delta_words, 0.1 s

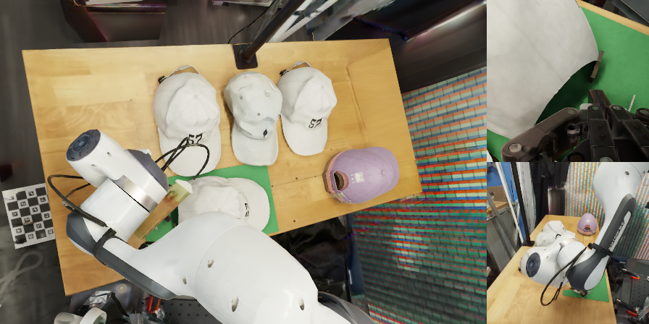R 135 862 -31, 53 75 -39, -70 13 -70, 0. Camera 886, 37 92 13, 93 -38 0

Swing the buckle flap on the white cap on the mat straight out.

R right 7 up 2 near 9 ccw 7 tipright 1 open 20
